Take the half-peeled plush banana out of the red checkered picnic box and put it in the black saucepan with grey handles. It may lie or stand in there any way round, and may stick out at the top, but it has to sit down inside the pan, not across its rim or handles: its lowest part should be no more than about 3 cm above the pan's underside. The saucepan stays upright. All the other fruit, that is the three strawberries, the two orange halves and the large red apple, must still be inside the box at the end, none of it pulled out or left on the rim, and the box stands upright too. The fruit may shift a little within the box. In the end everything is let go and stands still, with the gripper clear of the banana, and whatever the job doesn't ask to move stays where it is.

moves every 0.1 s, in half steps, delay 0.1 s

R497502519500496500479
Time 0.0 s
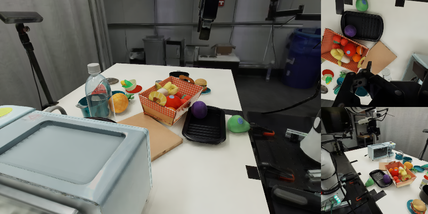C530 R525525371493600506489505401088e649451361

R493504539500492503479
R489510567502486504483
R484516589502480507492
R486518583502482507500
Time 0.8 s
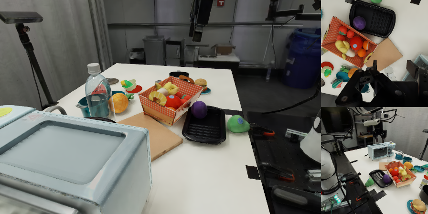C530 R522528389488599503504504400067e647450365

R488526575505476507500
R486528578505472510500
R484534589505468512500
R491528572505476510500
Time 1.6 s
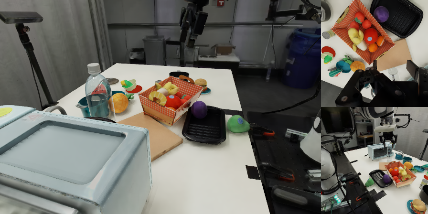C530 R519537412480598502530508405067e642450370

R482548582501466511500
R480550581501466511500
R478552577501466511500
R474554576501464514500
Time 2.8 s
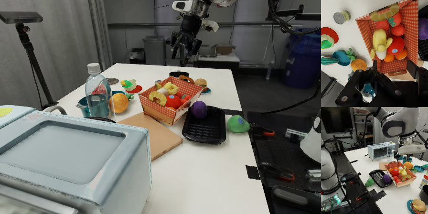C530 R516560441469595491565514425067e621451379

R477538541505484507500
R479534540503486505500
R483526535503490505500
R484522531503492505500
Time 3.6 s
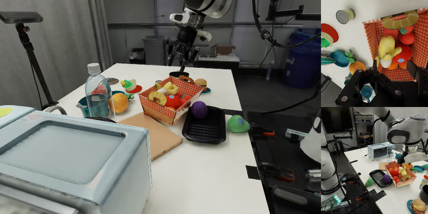C530 R513569447468594488572516432067e611454381

R492514525503496505500
R492510522
R491504519
R491500516
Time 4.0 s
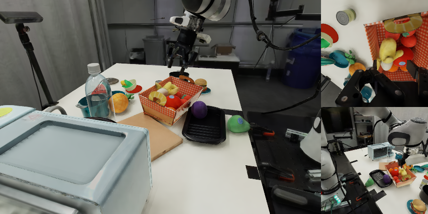C530 R514571448467594488573517433067e609455382

R490496515
R491496513
R494496510
R496498507
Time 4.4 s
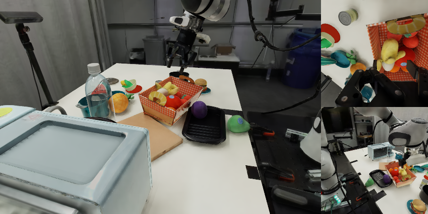C530 R513570449466593489572518434067e609455382

R497500503
hold
hold
hold
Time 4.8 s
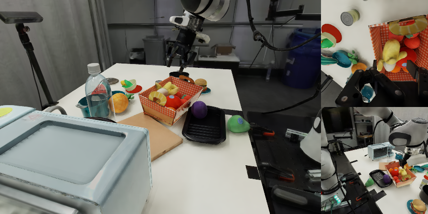C530 R512571450466593489572519434067e608455382

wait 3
R505514504
R506528508
R509552511
R512570510
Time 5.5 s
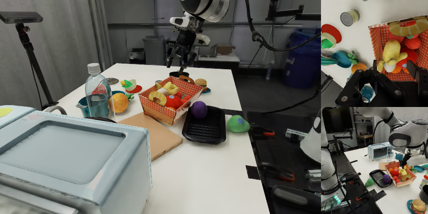C530 R513573451465593489572519433067e606456383

R507584504500498497500
R503584497
R500566494
R495552493
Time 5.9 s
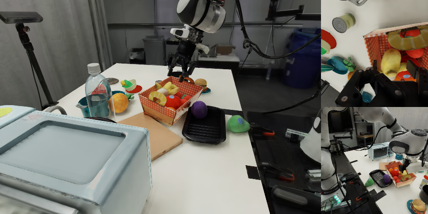C530 R513585451466593488573518434067e600459385

R492538493
R492528493
R491524495
R493520496
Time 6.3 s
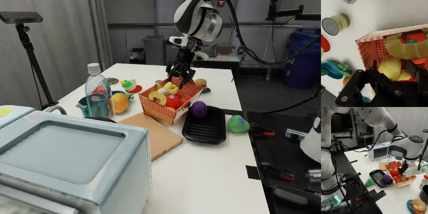C530 R513591450466593488573518434067e596461386

R493518496
R494516498
R494516498
R493516499
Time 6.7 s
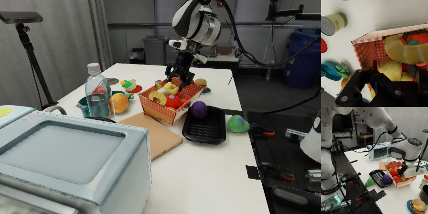C530 R512594449466593488573518434067e594462386

R494514500
R494508500
R496504502
hold
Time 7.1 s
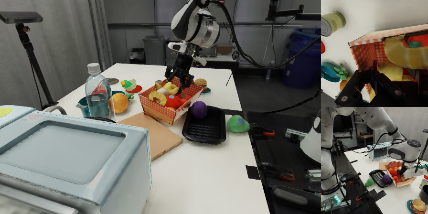C530 R511596449467593488573518434067e593463386

hold
hold
hold
R500498500499500502460
R500498500499500502460
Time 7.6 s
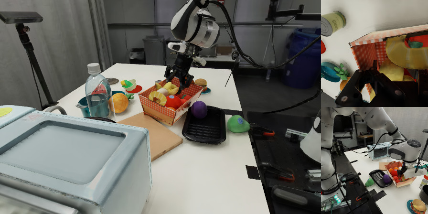C530 R511596449466593488573518434064e593463386

R500498500500500500460
R501498498500500500460
R500498497500500500460
R501500496500500500462
